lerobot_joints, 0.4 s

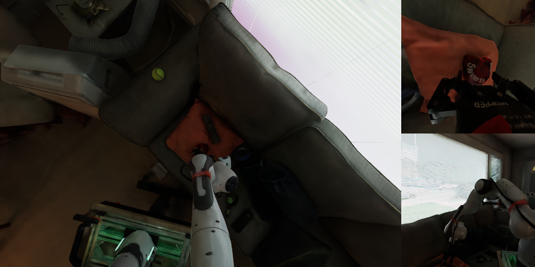R joints -56 53 25 -118 22 161 -39, 506 -194 187, 21 41 -89, 30 83 46, 89. Camera 556 -174 1133, 7 2 -100, 24 -97 0
{"j1.pos": -55.5, "j2.pos": 52.7, "j3.pos": 25.4, "j4.pos": -117.8, "j5.pos": 21.7, "j6.pos": 160.8, "j7.pos": -39.4, "grip.pos": 100}

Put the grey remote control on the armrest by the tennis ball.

{"j1.pos": -56.5, "j2.pos": 45.1, "j3.pos": 25.8, "j4.pos": -119.4, "j5.pos": 22.2, "j6.pos": 153.9, "j7.pos": -37.6, "grip.pos": 100}
